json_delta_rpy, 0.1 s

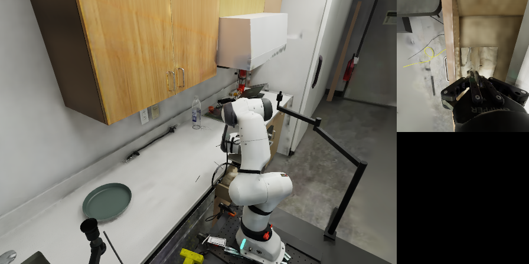R 277 -455 129, -1 -1 -100, 100 2 -1, 9. Camera -177 670 1145, 50 -70 -51, -81 -58 0

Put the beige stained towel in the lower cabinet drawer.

{"arm": {"position": {"x": 0.0, "y": 0.1, "z": 0.5}, "grip": 0.00}}
